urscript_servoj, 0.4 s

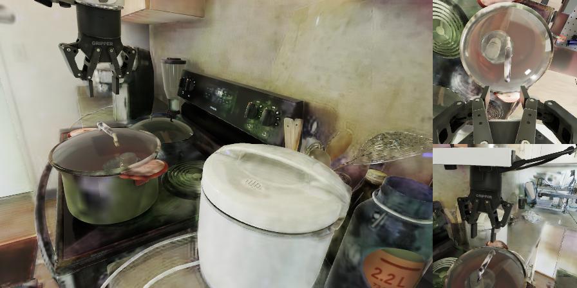R joints 4 -25 8 -124 15 100 83, 404 154 287, -4 21 -98, -97 -26 -2, 50. Camera 352 -399 392, 50 77 -39, 85 -52 8
servoj([0.0732, -0.4430, 0.1435, -2.1728, 0.2628, 1.7481, 1.4479])
rq_move(111)

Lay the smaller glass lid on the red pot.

servoj([0.0730, -0.4427, 0.1377, -2.1595, 0.2448, 1.7250, 1.4690])
rq_move(110)
